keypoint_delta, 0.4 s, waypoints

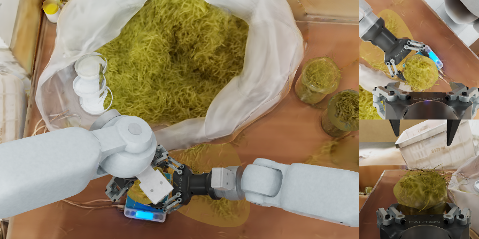R -82 1163 191, -89 44 6, 7 0 100, 85. L -85 1040 184, 0 100 0, -75 0 -66, 101. Camera 1250, 0 96 29, 100 0 0

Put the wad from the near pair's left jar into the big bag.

R498508500501500511499500489
